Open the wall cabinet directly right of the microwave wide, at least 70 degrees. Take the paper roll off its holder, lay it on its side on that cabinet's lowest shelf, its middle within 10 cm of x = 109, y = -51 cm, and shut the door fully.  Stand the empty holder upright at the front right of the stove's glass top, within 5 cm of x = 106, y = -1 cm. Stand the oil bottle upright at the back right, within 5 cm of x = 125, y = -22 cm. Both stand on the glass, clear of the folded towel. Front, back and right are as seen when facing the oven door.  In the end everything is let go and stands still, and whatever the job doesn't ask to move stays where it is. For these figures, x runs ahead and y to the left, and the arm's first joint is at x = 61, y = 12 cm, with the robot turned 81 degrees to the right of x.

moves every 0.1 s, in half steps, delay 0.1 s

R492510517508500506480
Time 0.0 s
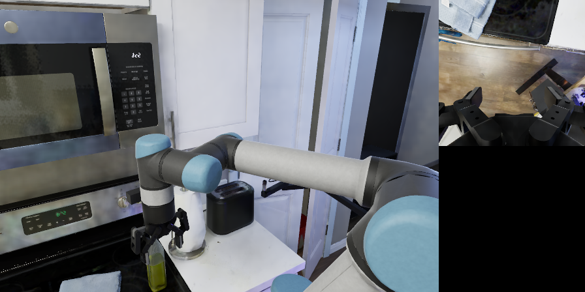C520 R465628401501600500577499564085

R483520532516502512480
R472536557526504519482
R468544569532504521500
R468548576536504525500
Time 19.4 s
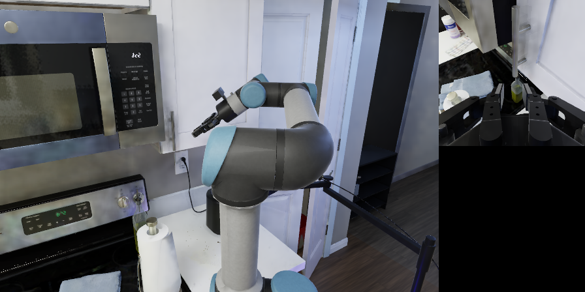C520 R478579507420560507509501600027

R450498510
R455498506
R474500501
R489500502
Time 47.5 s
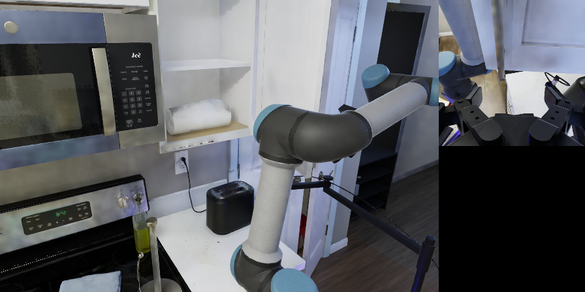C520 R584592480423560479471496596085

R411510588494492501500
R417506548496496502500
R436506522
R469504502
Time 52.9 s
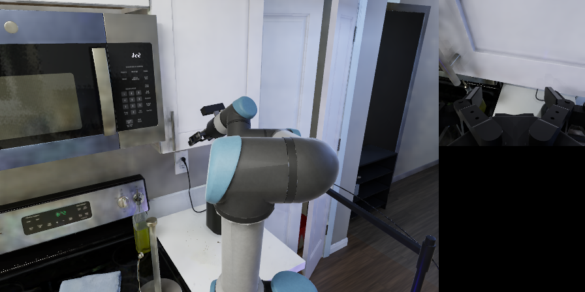C520 R480593519444558559573500569085

R534486448
R527488460
R522490467
R513496482
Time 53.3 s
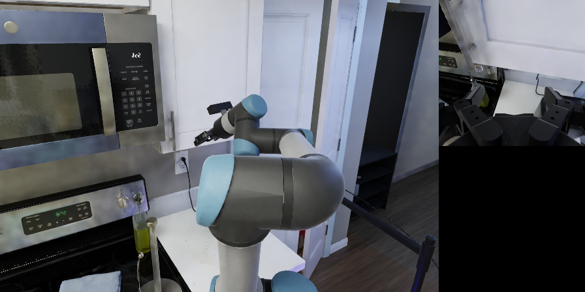C520 R486590510444558559573500569085

R508502493
R504506498
R503506500
R503506500
R503506500
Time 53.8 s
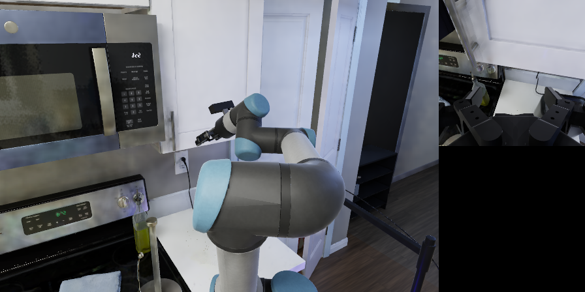C520 R487589508444558559573500569085

R503504500
hold
hold
hold
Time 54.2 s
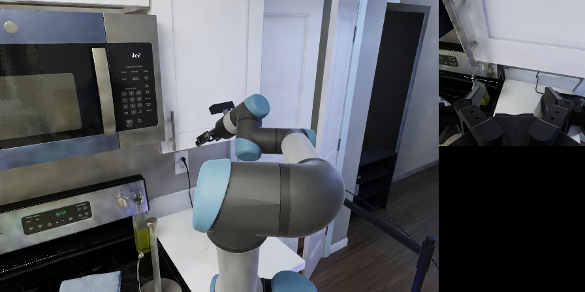C520 R487589508445559559573500568085

hold
hold
hold
hold
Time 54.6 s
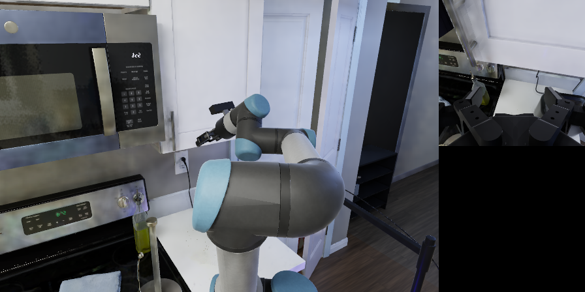C520 R487590508445559559573500568085

hold
hold
hold
hold
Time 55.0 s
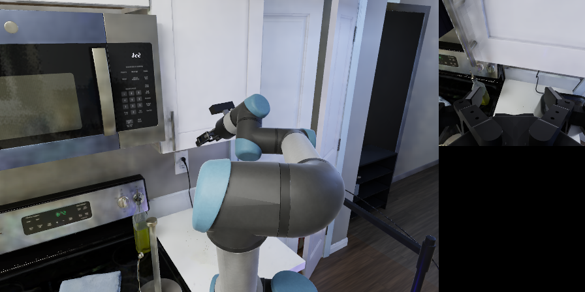C520 R487590508445559559573500568085

hold
hold
hold
hold
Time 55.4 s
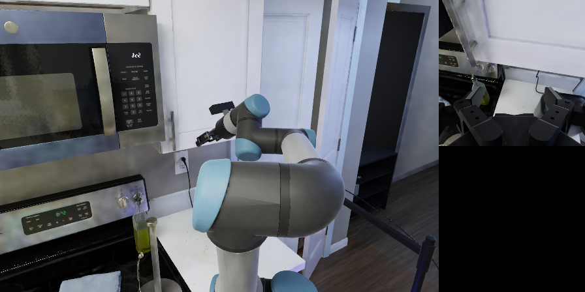C520 R487590508445559559573500568085

done
